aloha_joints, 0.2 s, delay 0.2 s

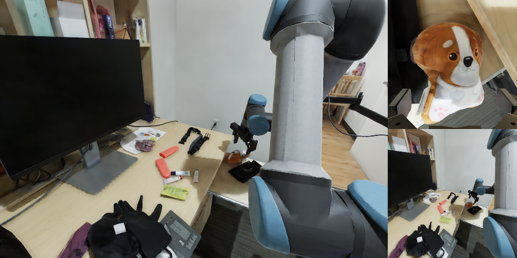R joints -256 -52 114 -163 -87 -132, 539 283 26, 17 10 -98, 55 82 18, 85. Camera -303 222 533, 82 33 -46, 40 -92 6
[-4.476, -0.915, 1.995, -2.849, -1.512, -2.303, 1.00]

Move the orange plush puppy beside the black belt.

[-4.474, -0.897, 1.988, -2.862, -1.516, -2.308, 1.00]
